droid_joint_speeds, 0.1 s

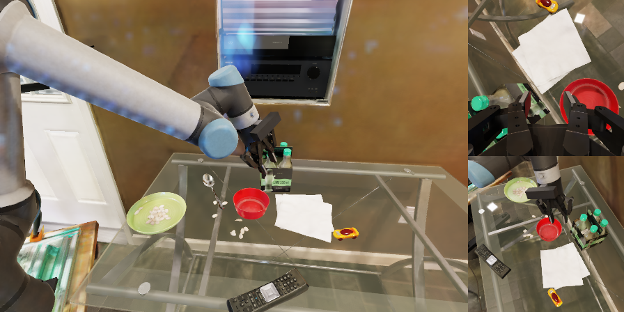R joints -181 -71 105 -149 -96 67, 662 97 182, 43 -11 -90, -85 -38 -36, 42. Camera 342 -405 549, 33 80 -50, 92 -39 -1

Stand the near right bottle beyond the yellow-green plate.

[0.08, 0.30, -0.72, 0.88, 0.12, 0.93, 0.50]
